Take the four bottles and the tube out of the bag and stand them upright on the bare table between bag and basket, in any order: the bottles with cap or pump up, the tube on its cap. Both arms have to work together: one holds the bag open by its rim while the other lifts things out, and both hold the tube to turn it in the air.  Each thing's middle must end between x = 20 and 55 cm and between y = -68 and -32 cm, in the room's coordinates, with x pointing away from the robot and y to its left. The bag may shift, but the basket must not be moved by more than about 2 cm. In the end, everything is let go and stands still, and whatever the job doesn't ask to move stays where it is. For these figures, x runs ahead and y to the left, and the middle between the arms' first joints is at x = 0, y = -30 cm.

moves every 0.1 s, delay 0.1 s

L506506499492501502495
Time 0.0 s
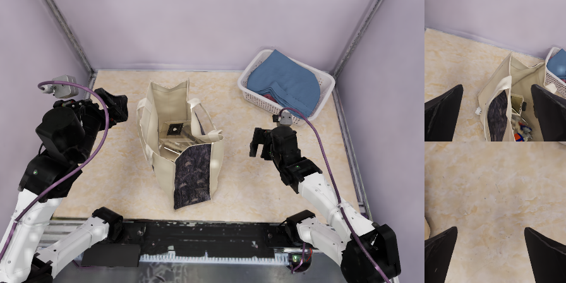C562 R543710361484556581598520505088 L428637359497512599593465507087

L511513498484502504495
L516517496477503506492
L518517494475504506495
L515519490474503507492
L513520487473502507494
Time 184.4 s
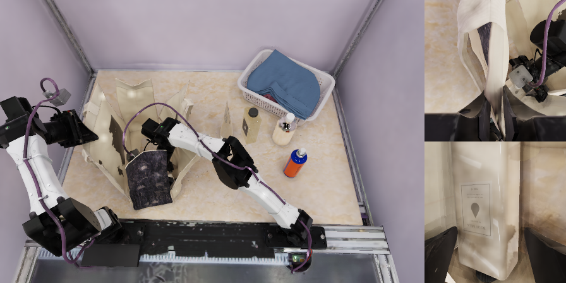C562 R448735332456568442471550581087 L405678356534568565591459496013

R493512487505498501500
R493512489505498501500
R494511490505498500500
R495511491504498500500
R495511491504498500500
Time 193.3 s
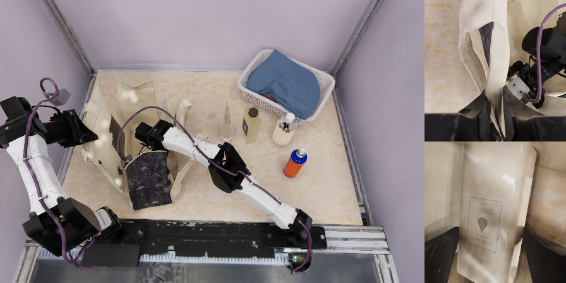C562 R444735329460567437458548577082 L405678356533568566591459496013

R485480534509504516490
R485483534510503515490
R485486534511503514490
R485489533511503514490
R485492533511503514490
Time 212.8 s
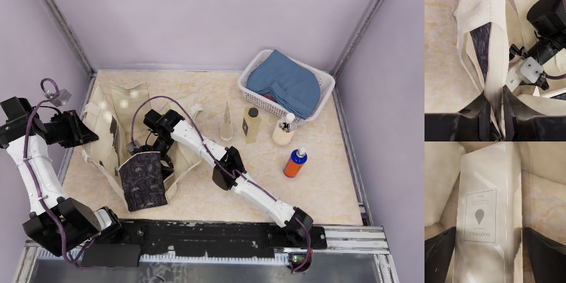C562 R439733341446555437441529576087 L405678355534567565591458496013

R491457507506500512500
R492459506505501511500
R493461505504501510500
R495470504503500508500
R497484503502501504500
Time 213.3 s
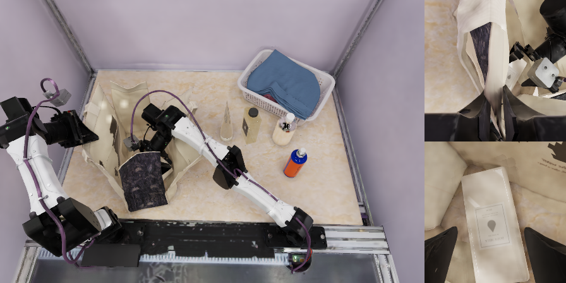C562 R436724343441553439439520577087 L405678355534567565591458496013

R500498502
R501508501
R502510501
R502509501
R502509501
R501509500
R501509500
R501508500
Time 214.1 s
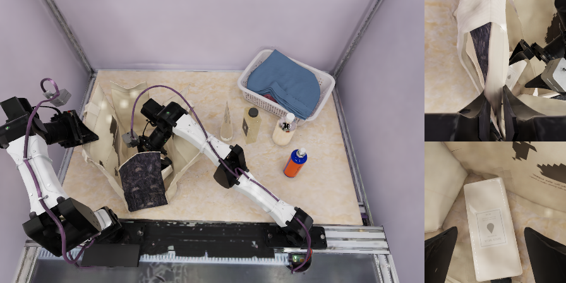C562 R436719343439551440438516577087 L405678355534567565591458496013

R501508500
R501505500
hold
R500498501
R500497501
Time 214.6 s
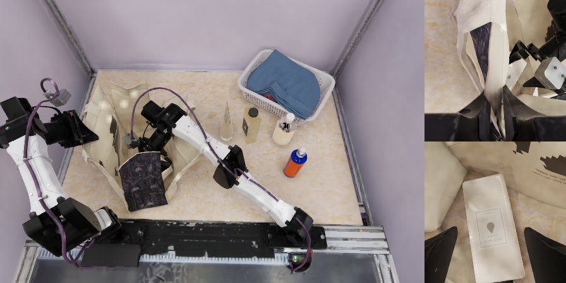C562 R436722343439552440439518577087 L405678355534567565591458496013

R499496501
R499496501
R499496501
R499496501
R499496501
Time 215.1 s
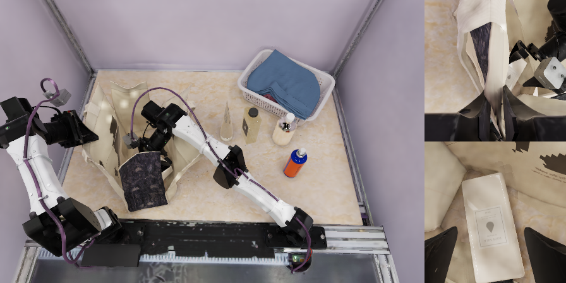C562 R436722343440552440439518577087 L405678355534567565591458496013

R499496500
R499496501
R497495501503499502500
R496495502505499502500
R495496503508498501500
R494495503511498501500
R494495503513497501500
R498498501514496499500
R501503496514495498500
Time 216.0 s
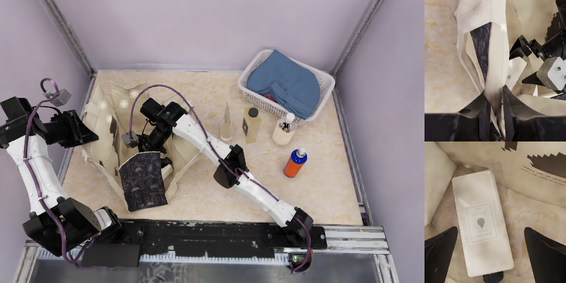C562 R435720347438558447440508580087 L405678355534567565591458496013

R503507491514495497500
R506504489515495498500
R507501489516495500500
R509499490517496502500
R509496490516497504500
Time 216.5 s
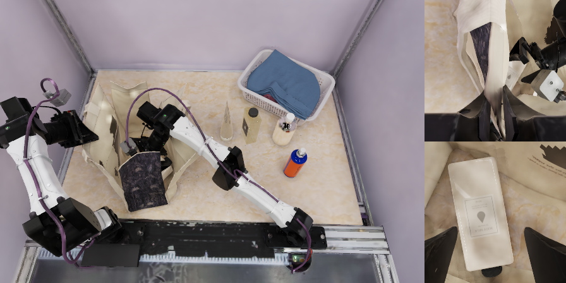C562 R437723346445568451437504577087 L405678355534567565591458496013

R509494490515497506500
R508493490514498507500
R506491489513498508500
R504490488512499509500
R504489489511499510500
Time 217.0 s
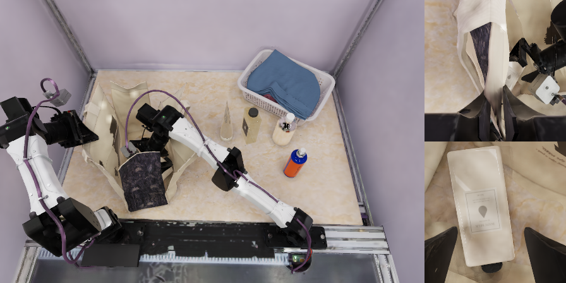C562 R438725346449572454434502575087 L405678355534567565591458496013

R503488491510501510500
R503488493509502511500
R503487494508502511500
R503487494508503511500
R504488495507504510500
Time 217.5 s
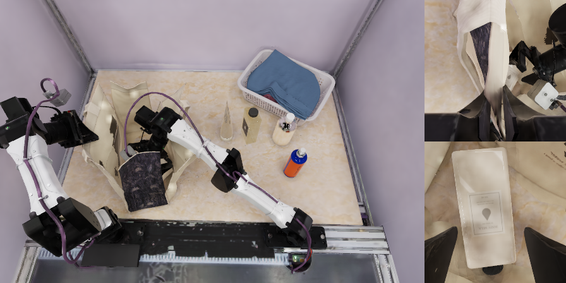C562 R438725345450574454432499573087 L405678355534567565591458496013

R504491496507504510500
R506495498506505509500
R506499498506505508500
R506501498505505508500
R506501498505505508500
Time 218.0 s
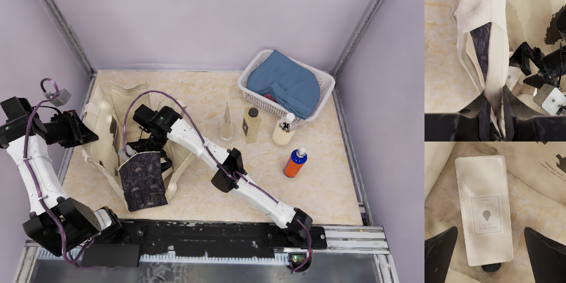C562 R437722344449573455431497573087 L405678355534567565591458496013

R506501497505505508500
R506501497505505508500
R506501497505505508500
R506501497505505508500
R506501497505505508500
R506501497505505508500
R495497504501500502500
R492496506502500503500
R491496506502500503500
R493504504500500501500
R497523502497500496500
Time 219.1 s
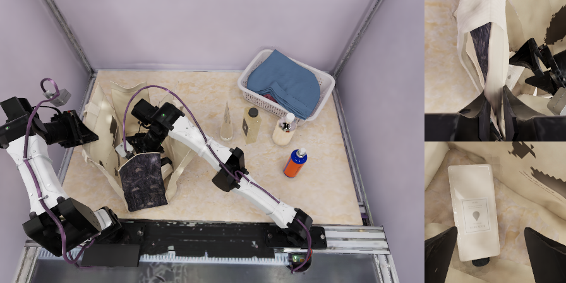C562 R434712347441570460432485572087 L405678355534567565591458496013

R499542500494500491500
R501553498492500488500
R503556496491499486500
R505557495490499485500
R507557494490499484500
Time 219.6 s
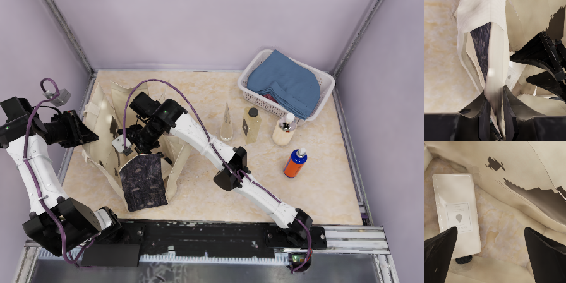C562 R430705349434566464435474571087 L405678355534567565591458496013

R509556493489499483500
R509557492489499483500
R510557492489499483500
R511556491489499483500
R511551491490499484500
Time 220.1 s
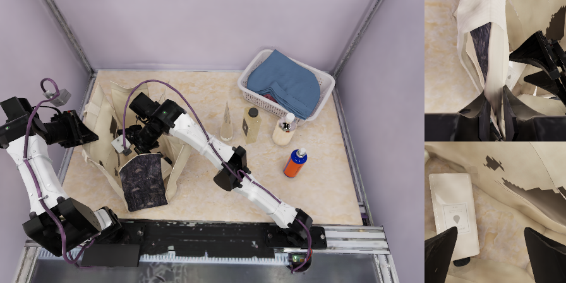C562 R429707350435566464434474571087 L405678355534567565591458496013

R511548491490499484500
R511546491490499485500
R511540491491499486500
R509532493493499488500
R508526494494499490500
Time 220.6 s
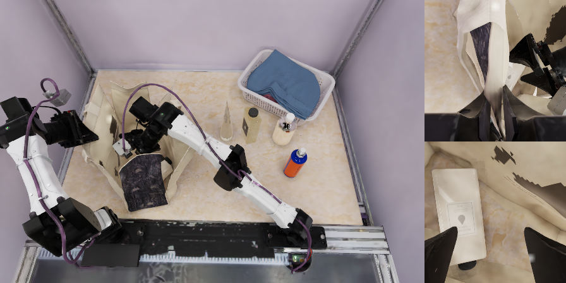C562 R431714349439569461433481572087 L405678355534567565591458496013

R506520495495499492500
R504513496496499494500
R502508498497500496500
R501505498498500497500
R501504499498499497500
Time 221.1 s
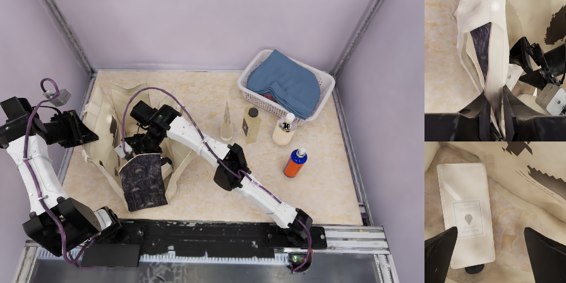C562 R432719348443571459432487572087 L405678355534567565591458496013

R500503499
R500503499
R500502499
R500503499
R500502499
R500502499
R500502500
R500502499
R500502500
R500502500
R505504496499500498500
R510506493497500496500
R515507490497500495500
R516502491498500496500
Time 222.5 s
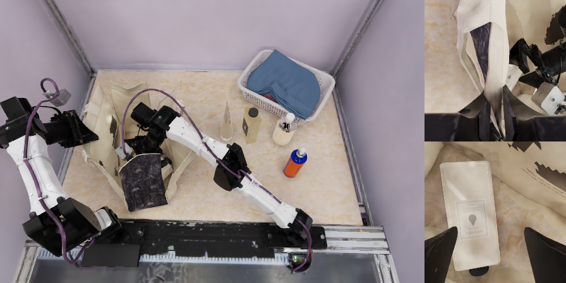C562 R434724346447572456432495573087 L405678355534567565591458496013

R509483495502500502500
R495463505507501510500
R497469504506501508500
R500477502504501506500
R500480502504500505500
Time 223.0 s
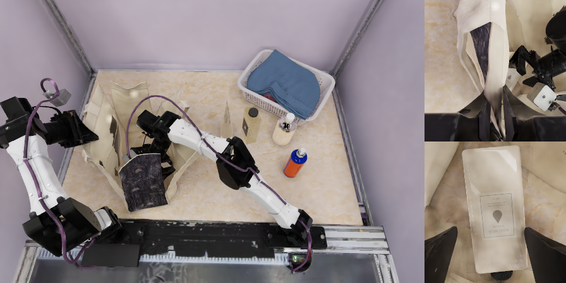C562 R441728342452574452432503573088 L405678355534567565591458496013

R500481501504500505500
R500481501504500505500
R500481501503500505500
R498480503503500505500
R497481503503500504500
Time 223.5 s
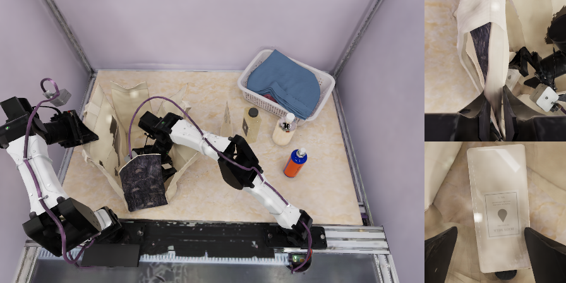C562 R442728341451573452432502573088 L405678355534567565591458496013

R497481503503500504500
R496481503503500504500
R497481503503500504500
R497482503503500504500
R497485503503500503500
R498491502502500502500
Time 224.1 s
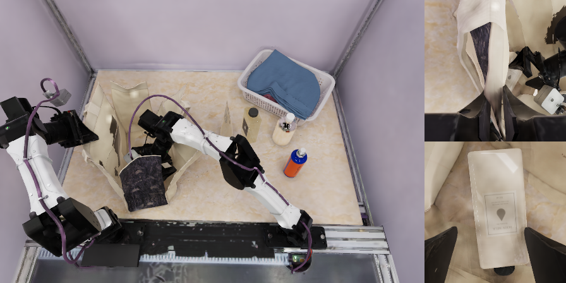C562 R442724341450573454432500573088 L405678355534567565591458496013

R498499502
R499504502
R499504501
R500505500
R501506500
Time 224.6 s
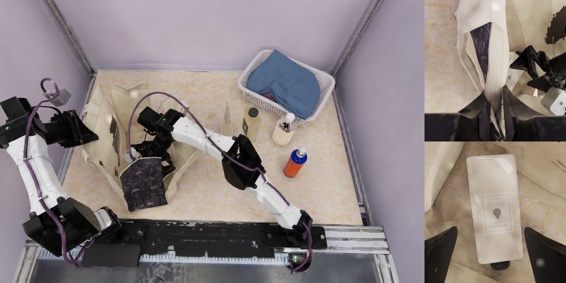C562 R441721342448572455432497573088 L405678355534567565591458496013

R501506501
R501506501
R501505500
R501506500
R500505500
R498512500501499498500
R496518501502498498500
R494529500502498497500
R494537499502498497500
R494533498502498498500
R494531497502498499500
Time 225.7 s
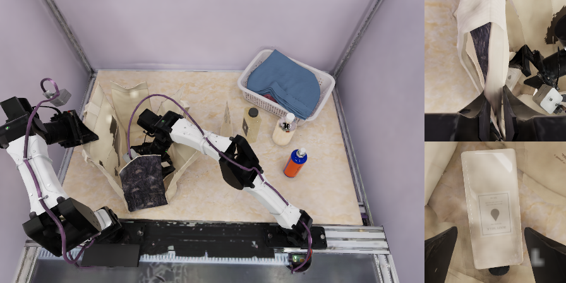C562 R440726343449573455432498573088 L405678355534567565591458496013

R494529495502498499500
R495531495
R496531494
R497530494501498498500
R498527495
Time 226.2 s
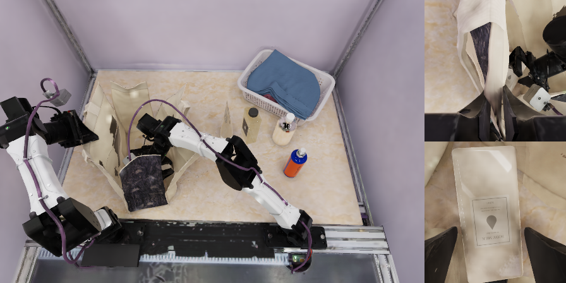C562 R438731342449574456432496573088 L405678355534567565591458496013

R498525495
R499525495
R499526494
R499524494500499497500
R500522495500499497500
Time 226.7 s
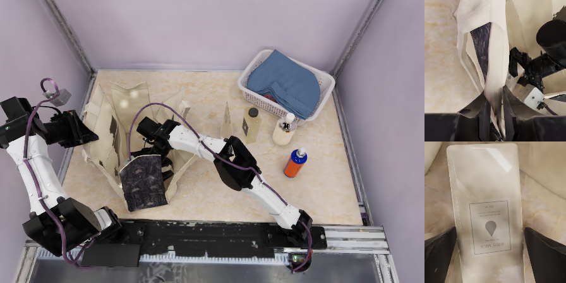C562 R437735342448574456431495572088 L405678355534567565591458496013

R501519495500499497500
R501516496
R501514496
R501515496
R501514496
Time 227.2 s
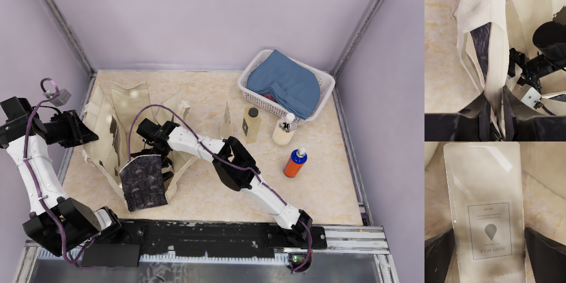C562 R437737342449574456431495572088 L405678355534567565591458496013

R502512496
R502507498
R501502500
R501502500
R501502500
R501502500
R501502500
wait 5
R501501500500500500460
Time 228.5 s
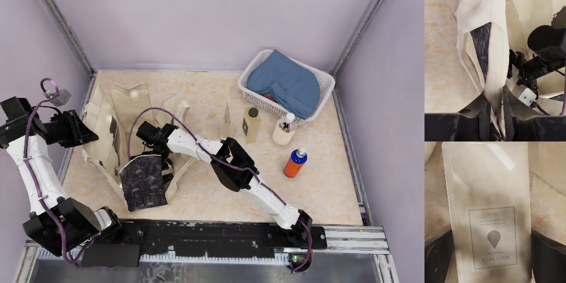C562 R437739341450575456431497572088 L405678355534567565591458495013

R501502500500500499460
R501501500500500499460
R502502500500500499460
R502502500500500499460
R502501500500500499460
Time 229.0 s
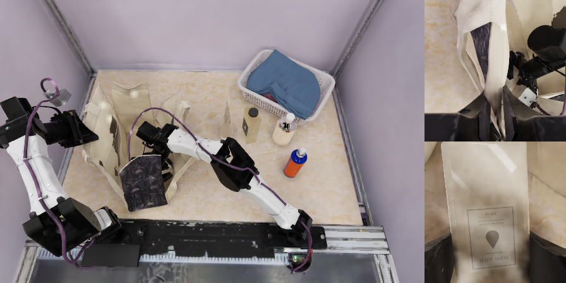C562 R437739341450574455430496572076 L405678355534567565591458495013

R501484502500500500490
R500467504501500501490
R498449507501502504490
R496432509501504507490
R491411512500510513490
R487413511500510515490
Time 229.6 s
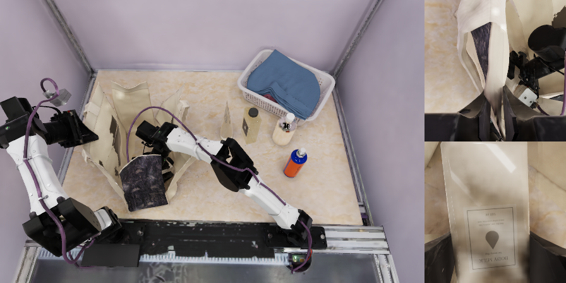C562 R439738341454577456431499572076 L405678356534567565591458495013

R486417509501508516490
R486419508502505517490
R485422507502503517490
R486425507502502517490
R486426507502502517490
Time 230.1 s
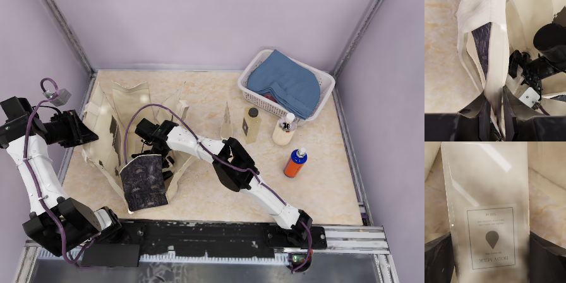C562 R439736341453577458435502576076 L405678356534567566591458495013

R486427507503502517490
R486430506503501517490
R484417509502507519490
R483413510500512520490
R483416510499517520490
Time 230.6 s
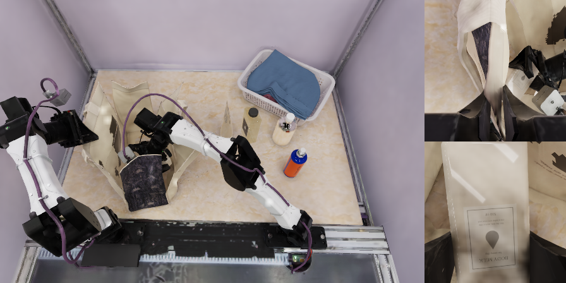C562 R437716344440571463441493581076 L405678356534567566591458495013

R482423511498520519490
R482432511497522518490
R481440513496523516490
R480444516497524516490
R480442520498526516490
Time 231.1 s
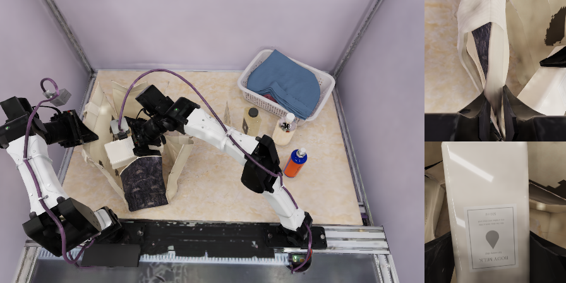C562 R435688346422557475462488592076 L405678356534567566591459495013

R481437523500528516490
R495431526503529514490
R508425529506529512490
R521434526509524508490
R532446523510519503490
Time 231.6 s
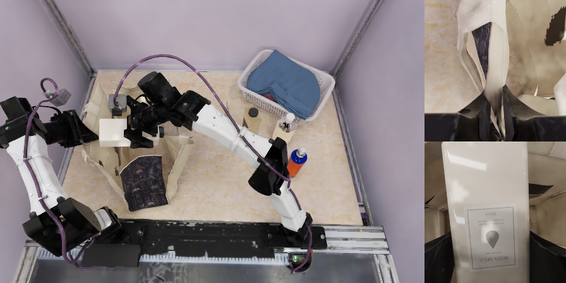C562 R436670351413549494489493599076 L405678356534567566591459495013

R539463519510515498490
R529481520509512497490
R529493522509510494490
R530500521509508492490
R536502520510507490490
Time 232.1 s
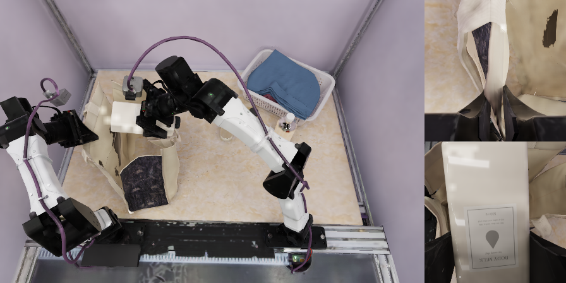C562 R452657351415553505501492600076 L405678356534567566591459495013

R529499520511506492490
R532496520512505492490
R533495519513504492490
R537498519513504490490
R529498520512504492490
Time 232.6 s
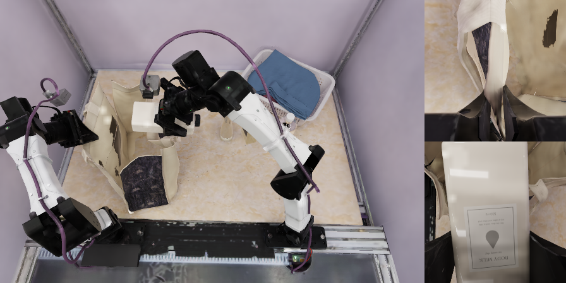C562 R466657353421561508503491600076 L405678356534567566591459495013

R532501520513504490490
R533505520513503487490
R538509521513503484490
R530509521511502486490
R532514522511502484490
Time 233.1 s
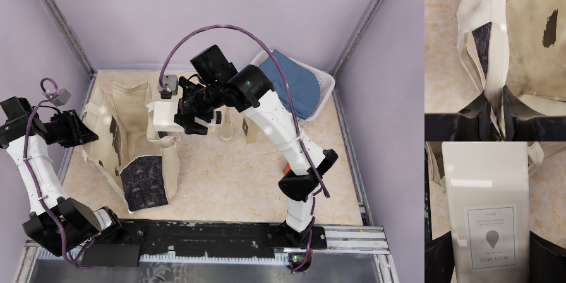C562 R481656354429570512504487599076 L405678356534567566591459495013

R533519522512501482490
R534523522512501480490
R537531522511501477490
R538538522510501474490
R531540522509500475490
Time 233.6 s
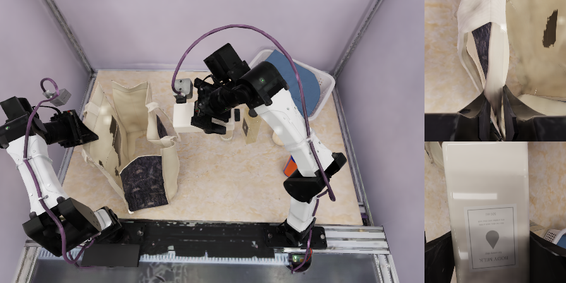C562 R494658355440578517503481598076 L405678356534567566591459495013

R530544523509500473490
R531547525509499471490
R527542524509499474490
R530542523509498472490
R533542521510497471490
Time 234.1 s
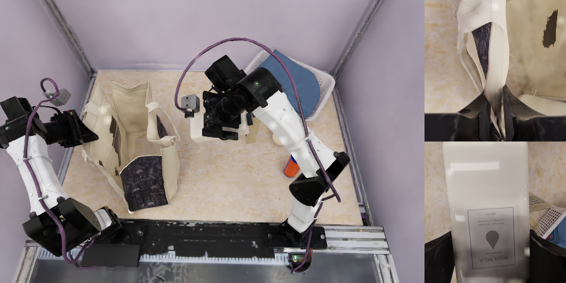C562 R504669356460590518497479598076 L405678356534567566591458495013

R529536519509497474490
R532536518509496472490
R534535518510494471490
R530531516509494474490
R535533514508493470490
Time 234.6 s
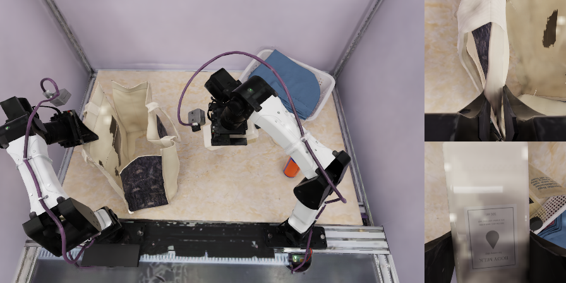C562 R515680356481596519489479597076 L405678356534567566591458495013

R537531514508492468490
R545534511507490464490
R550535509506489461490
R552531508506487460490
R553527508506486459490
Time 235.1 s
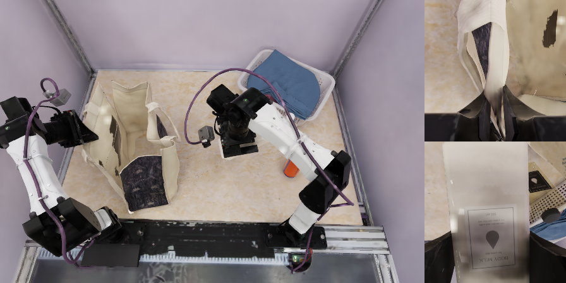C562 R525688355501598519479482596076 L405678356534567566591458495013

R553524507505485459490
R553521506504484458490
R550524506504483457490
R546525507504483458490
R539521508505484462490
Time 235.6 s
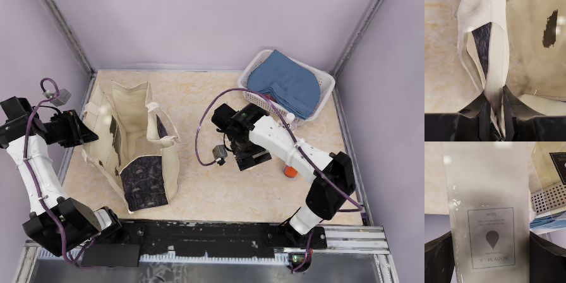C562 R538697353524595520465489593076 L405678356534567566591458495013

R529518510505485466490
R521515512506487471490
R518514512506488472490
R519513510506489473490
R519512509505489472490
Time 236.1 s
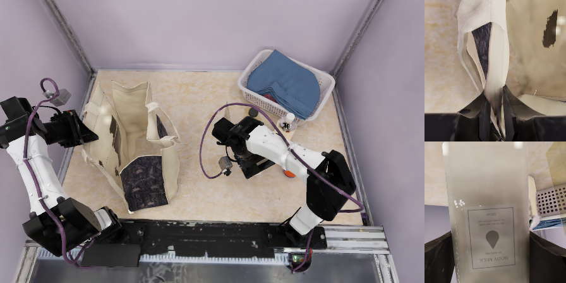C562 R541705353534591524458492590076 L405678356534567566591458495013

R520511508504489472490
R520510508503490472490
R520511508503490472490
R520511508502490472490
R520510507502490472490
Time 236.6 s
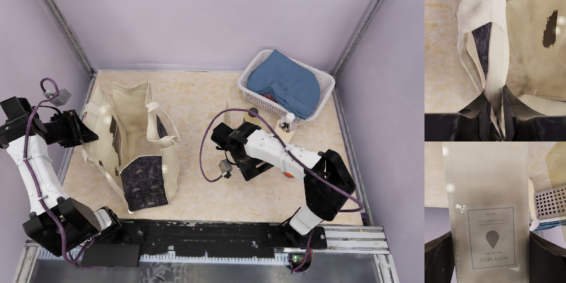C562 R541709353536589527456490589076 L405678356534567566591458495013

R520507506502490472490
R520504506502490473490
R521502506501491473490
R521502506501491473490
R522502505501491473490
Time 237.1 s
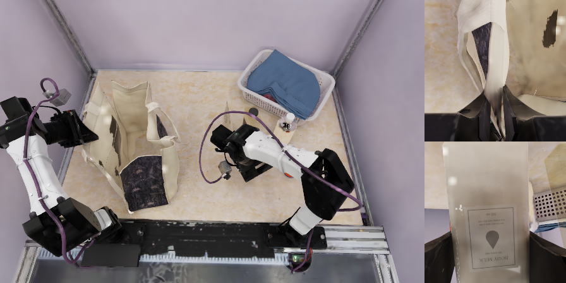C562 R541710354536589528455490589076 L405678356534567566591458495013

R521500505501492474490
R518495507503493478490
R514488510506495484490
R512484511507496488490
R511485509507497490490
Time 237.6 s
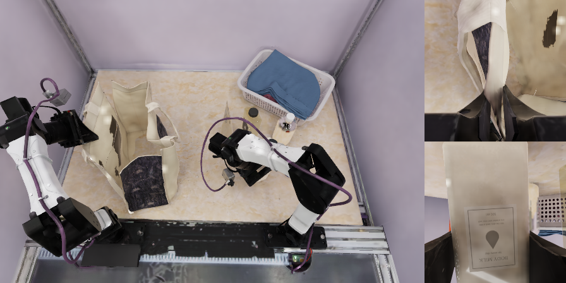C562 R544714353548583528449501586076 L405678356534567566591458495013

R509487507506498492490
R507490506505499494490
R505493505504500496490
R503495503503500498490
R501498502
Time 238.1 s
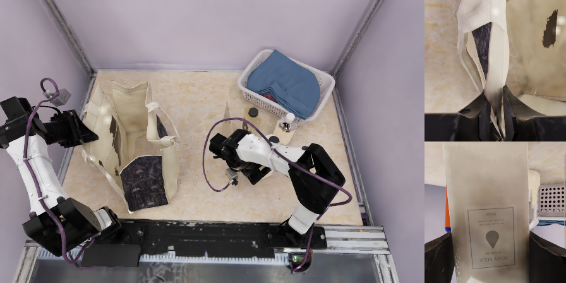C562 R546711354553578532447502585076 L405678356534567566591458495013

hold
hold
hold
hold
R499509500506501496490
R499515501511501492490
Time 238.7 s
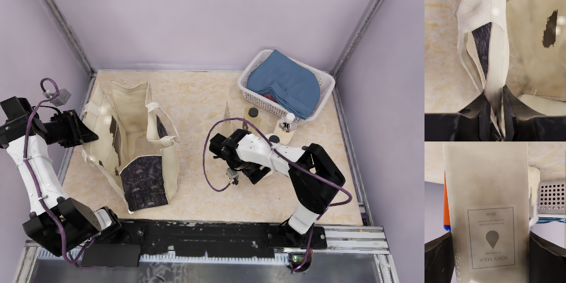C562 R546711355554577533447501585076 L405678356534567566591458495013

R499518501512501491490
R497519503511501494490
R496514505511501498490
R496510506510501499490
R497509505508501499490
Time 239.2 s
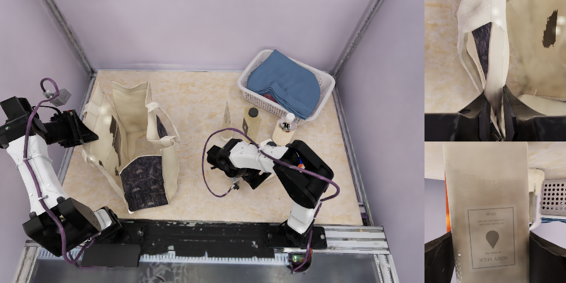C562 R547716354562569538447500585076 L405678356534567566591458495013

R497510504506501500490
R498510503505501500490
R498511502504500501490
R498510502503500500490
R498508502
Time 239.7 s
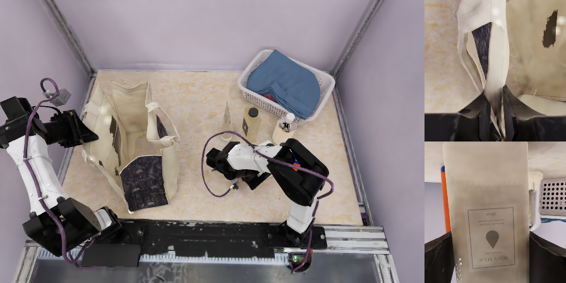C562 R547719354562567541448497585076 L405678356534567566591458495013

R497505502
R497505501
R497506501
R497506501
R497505501
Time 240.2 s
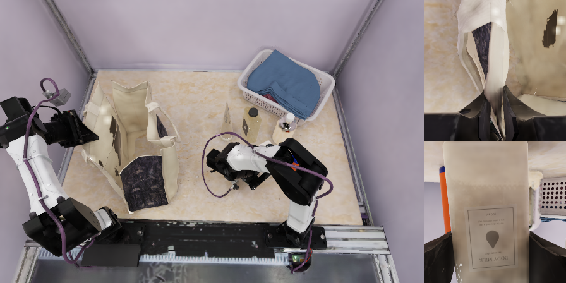C562 R547720355563565542447496585075 L405678356534567566591458495013

R497505500
R498505499
R498505499
R498505499499501503490
R498505499499501503490
